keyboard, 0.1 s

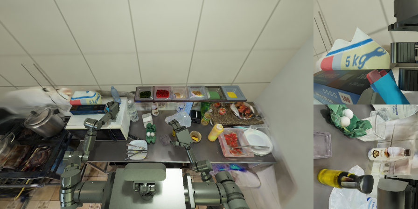R 107 925 459, -44 78 45, -20 40 -89, 122, tips -60 -29 152, -100 -166 147, -78 -189 142, -6 -90 63. L -492 897 717, -94 22 27, 25 -9 96, 22, tips -56 91 120, -60 123 119, -30 131 119, -11 105 33. Camera 1267, -2 77 64, 100 3 0

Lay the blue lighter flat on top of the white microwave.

R> z2 L> a1 r2 q1 j1 x1
